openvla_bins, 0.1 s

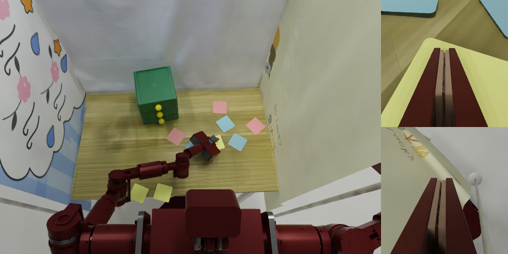R 525 86 867, -3 11 99, 72 69 -6, 0. L 134 68 1382, 60 -22 77, 63 72 -29, 0. Camera 1313, 1 -40 -92

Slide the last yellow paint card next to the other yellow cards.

128 128 128 128 128 128 0 129 133 126 128 128 128 0
